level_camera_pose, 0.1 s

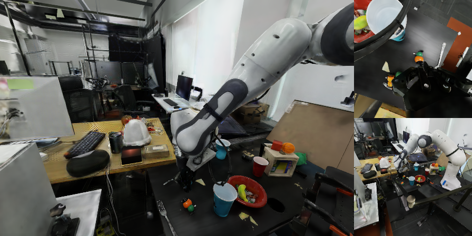R 64 499 458, 14 97 -17, -71 -2 -70, 13. Camera 602, 1 36 93, 100 -4 0
R516625364514597483429498430013

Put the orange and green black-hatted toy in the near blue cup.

R514628366514598484425500434053
